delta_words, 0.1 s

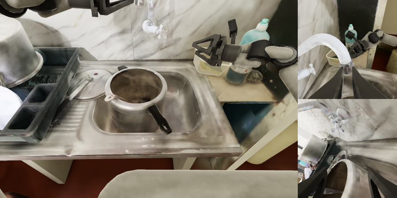R 177 258 504, -82 14 55, 44 76 47, 59. L -50 89 432, 95 13 27, 28 1 -96, 13. Base. Camera 419, 0 72 69, 100 0 0

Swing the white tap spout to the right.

R right 0 tipaway 0 open 1 L right 22 down 2 away 1 ccw 2 close 1 B500500500
